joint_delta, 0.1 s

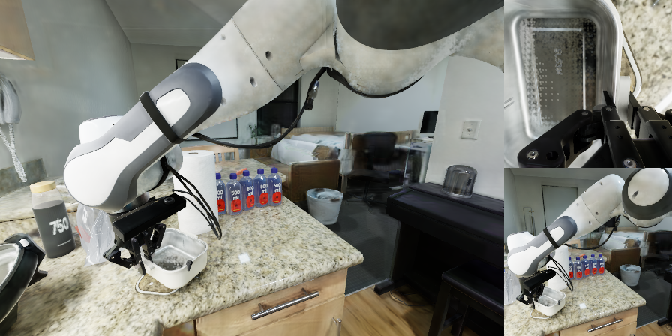R joints 27 45 15 -81 -19 124 19, 575 441 62, 5 -7 -100, -52 85 -9, 16. Camera 99 383 401, 87 -42 -24, -44 -90 -2

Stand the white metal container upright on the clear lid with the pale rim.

R503506498509498494500484
